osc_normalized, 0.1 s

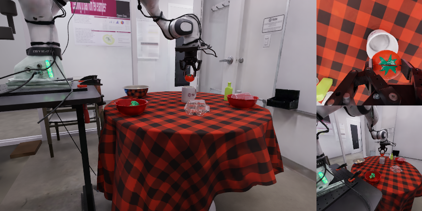R 748 -44 162, 0 1 -100, -57 82 1, 56. Camera 128 -961 248, 39 89 -24, 91 -41 0

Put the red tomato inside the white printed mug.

[-0.012, -0.009, -0.052, 0.000, 0.000, 0.000, 0.64]
